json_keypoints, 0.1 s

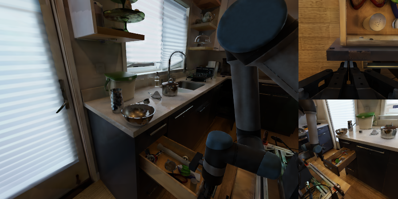R 294 180 -190, -3 0 -100, 0 -100 0, 1. Camera 255 604 367, 62 -70 -34, -75 -66 1
{"arm": {"points": [297.4, 180.5, -70.4, 293.8, 191.1, -190.3, 293.9, 169.9, -190.3]}}

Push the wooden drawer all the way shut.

{"arm": {"points": [304.4, 179.3, -72.7, 308.3, 189.4, -192.6, 308.4, 169.3, -192.6]}}
